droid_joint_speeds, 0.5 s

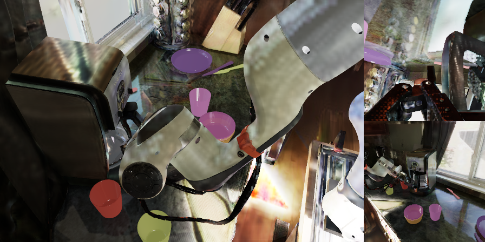R joints 58 20 -32 -121 -61 124 114, 588 103 107, 43 -71 -56, 75 63 -23, 41. Camera 279 547 684, 29 -65 -70, -91 -41 0

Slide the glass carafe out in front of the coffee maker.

[-0.01, 0.00, 0.00, 0.00, 0.00, 0.00, 0.00, 0.53]
